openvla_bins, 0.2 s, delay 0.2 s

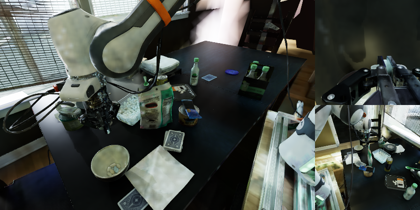R -174 82 525, 7 81 58, 77 -42 49, 10. Camera 467, -3 -81 -58

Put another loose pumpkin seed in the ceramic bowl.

130 140 119 128 129 129 0
